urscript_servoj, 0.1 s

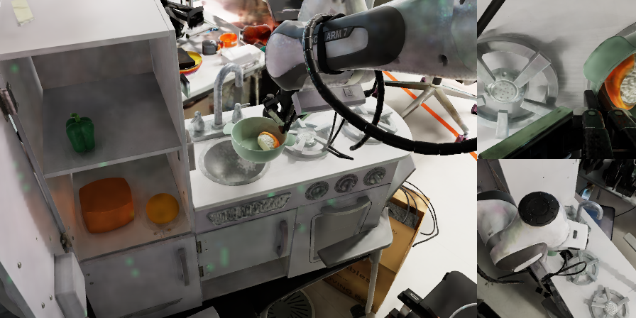R joints 9 32 -20 -94 19 136 -5, 732 -98 180, 24 3 -97, 26 96 9, 4. Camera 213 417 737, 59 -45 -67, -60 -80 0
servoj([0.1504, 0.5668, -0.3502, -1.6381, 0.3398, 2.3743, -0.0808])
rq_move(243)

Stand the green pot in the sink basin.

servoj([0.1477, 0.6578, -0.3315, -1.4880, 0.3167, 2.2934, -0.0922])
rq_move(254)
